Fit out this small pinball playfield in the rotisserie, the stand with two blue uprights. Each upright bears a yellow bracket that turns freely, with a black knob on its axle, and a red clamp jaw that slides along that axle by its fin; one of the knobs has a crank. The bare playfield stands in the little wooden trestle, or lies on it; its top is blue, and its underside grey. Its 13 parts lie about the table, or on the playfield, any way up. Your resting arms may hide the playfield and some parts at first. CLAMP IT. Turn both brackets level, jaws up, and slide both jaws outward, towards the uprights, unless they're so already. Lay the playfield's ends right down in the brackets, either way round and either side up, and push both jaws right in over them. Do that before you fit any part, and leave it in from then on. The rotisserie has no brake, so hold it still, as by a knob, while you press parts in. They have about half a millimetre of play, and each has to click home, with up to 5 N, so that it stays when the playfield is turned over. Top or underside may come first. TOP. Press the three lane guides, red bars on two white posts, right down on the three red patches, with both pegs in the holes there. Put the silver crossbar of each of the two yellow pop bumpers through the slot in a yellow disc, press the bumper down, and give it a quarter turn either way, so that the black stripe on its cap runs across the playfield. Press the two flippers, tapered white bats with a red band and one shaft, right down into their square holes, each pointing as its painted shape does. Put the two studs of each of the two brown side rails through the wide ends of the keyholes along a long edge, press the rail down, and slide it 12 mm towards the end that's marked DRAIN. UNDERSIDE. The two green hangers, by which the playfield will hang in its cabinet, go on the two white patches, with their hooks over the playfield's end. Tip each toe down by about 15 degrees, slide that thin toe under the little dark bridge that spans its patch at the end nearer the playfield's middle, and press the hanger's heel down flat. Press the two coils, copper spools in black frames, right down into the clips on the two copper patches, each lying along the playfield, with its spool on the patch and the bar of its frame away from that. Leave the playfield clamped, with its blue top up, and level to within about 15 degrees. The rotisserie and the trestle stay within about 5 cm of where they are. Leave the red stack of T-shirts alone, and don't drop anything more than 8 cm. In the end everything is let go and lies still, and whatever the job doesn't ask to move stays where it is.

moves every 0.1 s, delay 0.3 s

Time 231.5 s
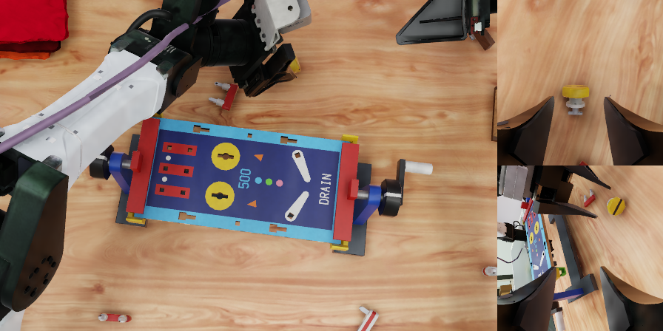C576 R545651330406535507534581547048 L514675333584548525529501404055

R501509513492505504500 L499506498
R501508514493505503500 L499506497
R501509512493504503500 L500504498
R502509509495504501500 L500503498
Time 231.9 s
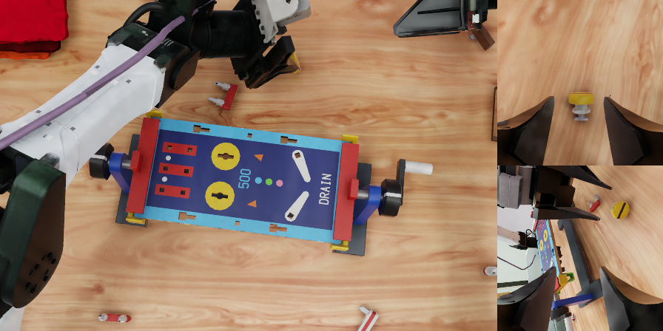C576 R544650332405531509532586539048 L515673334585546525527502404055

R502507506497503500500 L499503498
R503507505 L500503498
R503505502 L500503498
R503503502 L499503498
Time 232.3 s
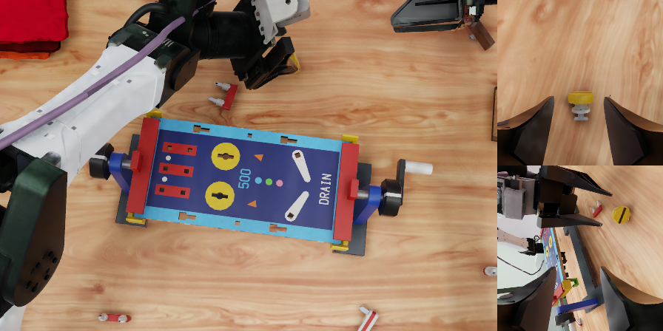C576 R544651335405529510530589533048 L515674334585546525527502404055

R503503501 L499503498
R503502500 L499503498
R503501500 L500503498
R502499500 L499503498
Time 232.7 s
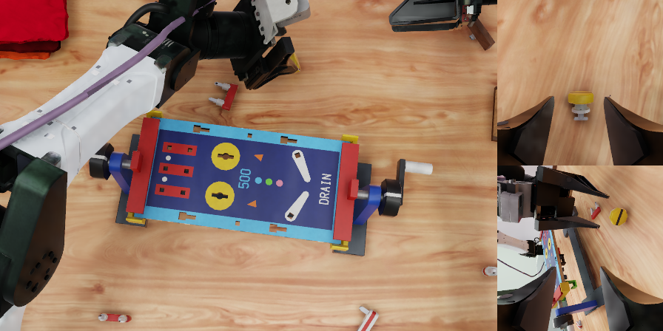C576 R544652335405529510530590533048 L515674334585546525527502404055

R501496500 L499503498
R501496500 L499503498
R500496500 L499503498
R500496499 L499502498
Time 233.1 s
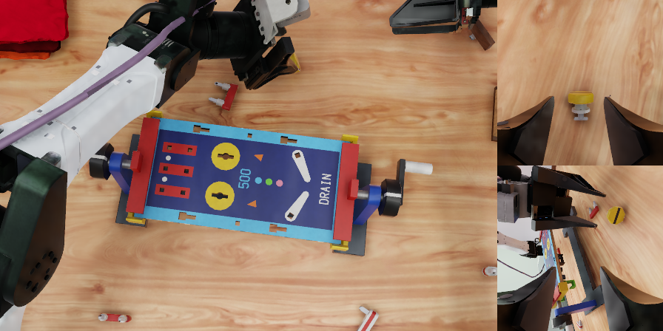C576 R545654335405529511530590531048 L515674334585546525527502404055

R500497499
hold
hold
R500503500
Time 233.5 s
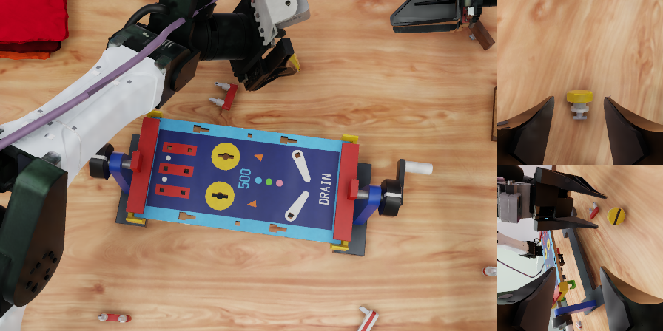C576 R545652335405529511531589533048 L514675334585547524527501404055

R500505500
R500504500
R500504500
R500503500
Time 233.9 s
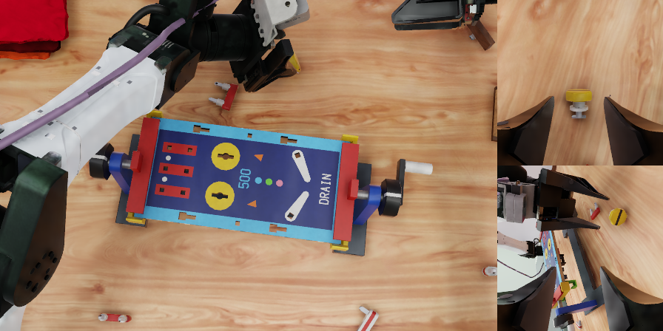C576 R545652335405529511531589533048 L514675333585547524527501404055

R500503500
R500503500
R500503500
R500503500
R500502501
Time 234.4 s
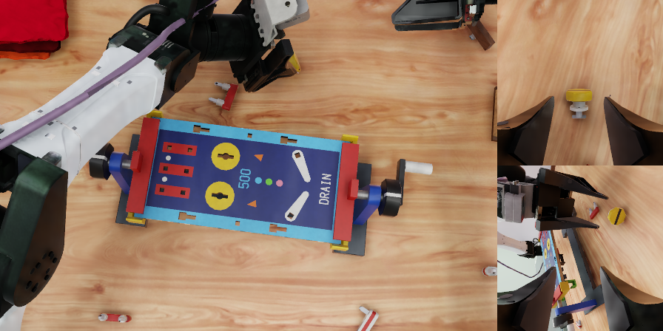C576 R545652335405530511532589533048 L514675334585547524527501404055

R500502501 L503505501501499499500
R500502501 L505511502501499498500
R500504501 L506512503
R500505500 L506511506502499497500
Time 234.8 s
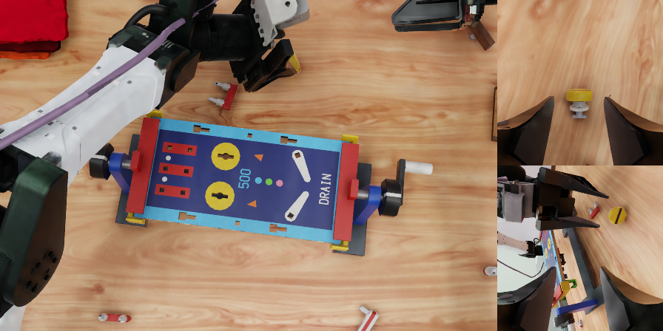C576 R545651335405530511532589533048 L514676333585547524527501404055

R500505500 L507512506501499497500
R500504500 L507513505
R500503500 L507510503
R500503500 L507509503
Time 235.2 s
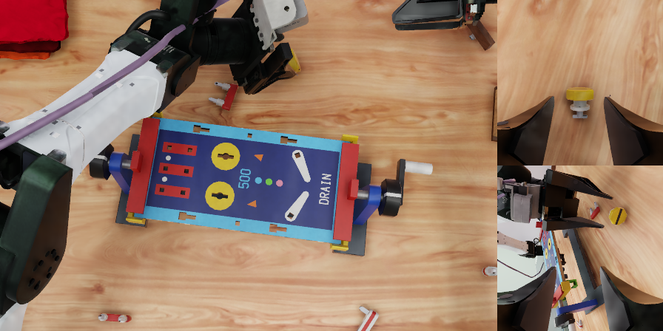C576 R545651335405530511532589533048 L514678334585546525528502404055

L508508503
L509509503
L508510503
L507507503
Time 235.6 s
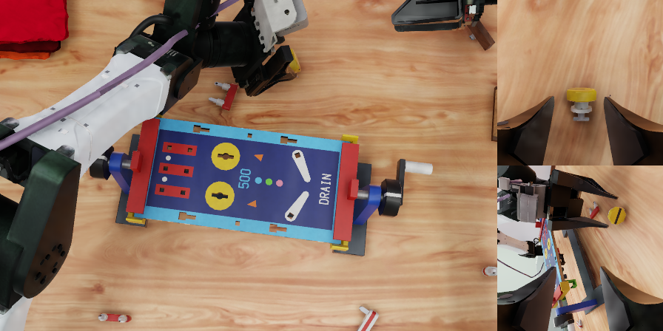C576 R545652335405530511532589532048 L515681334585546525528501404055

L506503504
L506499504
L506499505
L506499504
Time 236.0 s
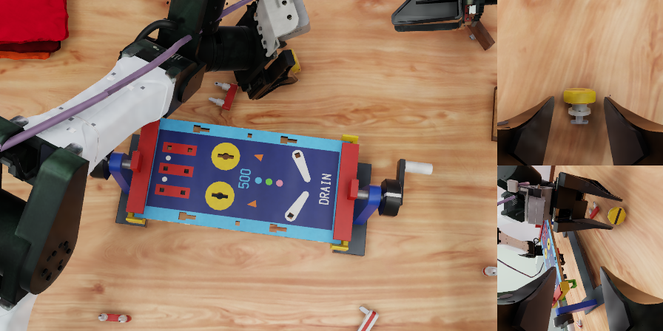C576 R545652335405530511532589532048 L515683334585547525528501404055

L506499504
L505499504
L504498503
L503495504
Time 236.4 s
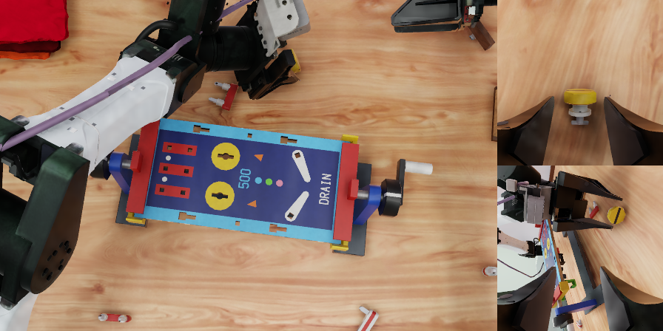C576 R545653335405530511532589532048 L516684334585546525528500404055

L502494504
L502494503
L500497501
hold
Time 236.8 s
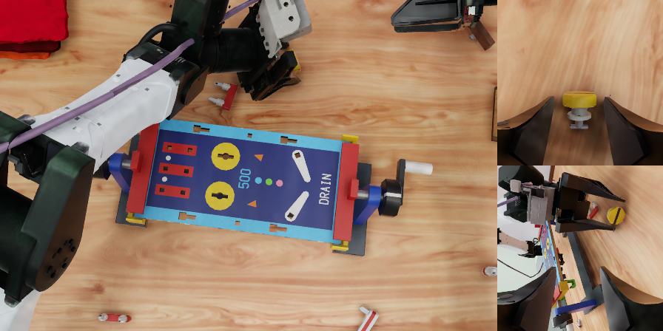C576 R545653335405530511532589532048 L517684335585545526529501404055

hold
hold
L499501499500500501460
L499501499500500501460
L499501499500500501460
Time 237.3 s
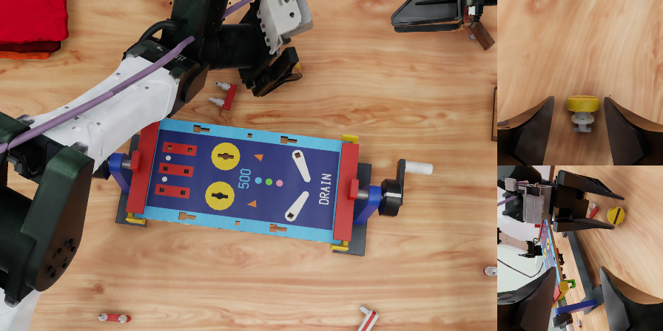C576 R545653335405530511532589532048 L517683335586544526529501404050

L499501499500500501468
L500501499500500501468
L500501499500500501468
hold
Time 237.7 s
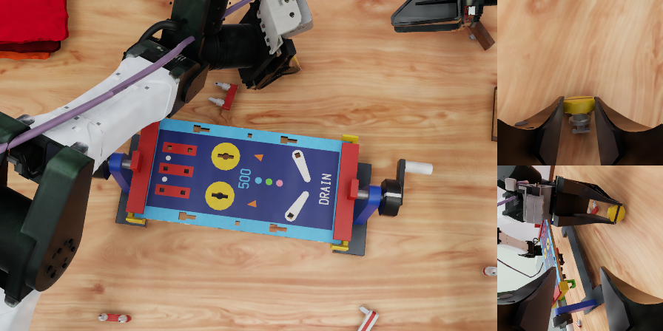C576 R545653335405530511532589532048 L517683336586544526529502404033

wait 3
R488503502 L499488498
R476507503 L499476498
R465507504500499500500 L501462498501498500490
R459495508504499500500 L503449498502497499490
R465481511509499499500 L504447500504497497490
R479476510509500499500 L509442503509494494490
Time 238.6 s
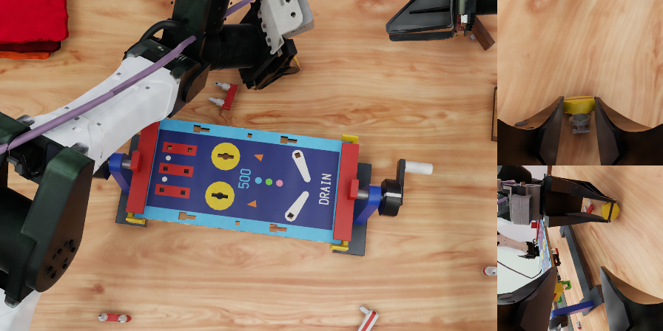C576 R541662334405530509531592525048 L517682335584547526530500405033

R493476510508501499500 L511445505511491493490
R499479507506502499500 L512451505511489493490
R500481505504502499500 L510460504509491493490
R500482505504502499500 L508463506509491493490
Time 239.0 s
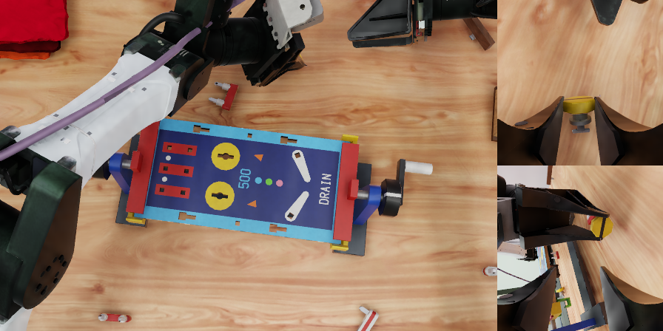C576 R533661335404529508530591530048 L519673334583546531533504406033

R501481503504501498500 L505464508509492493490
R500483503504501498500 L504464508509492493490
R500487502503501499500 L504461508509493492490
R500492501 L505460506509494492490
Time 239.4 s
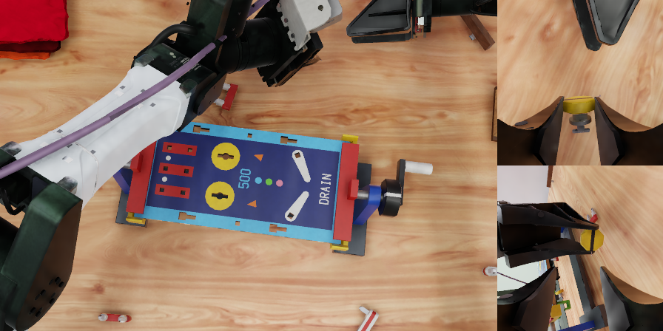C576 R533660336405529509530591530048 L522670334581544539539509408033

R500497501 L506460505509494492490
R500502500 L505461505509494492490
R500505500 L504463505509495492490
R500506500 L503466505507496493490
